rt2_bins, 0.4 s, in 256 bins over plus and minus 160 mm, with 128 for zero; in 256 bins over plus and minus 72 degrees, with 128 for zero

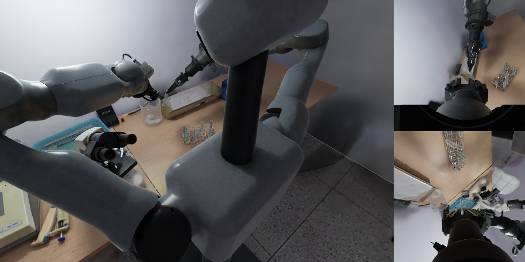R 510 -166 239, 25 78 -57, -72 54 43, 10. L 520 -113 252, 50 -59 -64, -86 -24 -45, 28. Camera -160 258 733, 54 -49 -69, -67 -74 0

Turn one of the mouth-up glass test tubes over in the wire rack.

0 102 118 115 104 121 154 255 128 127 129 180 94 66 174
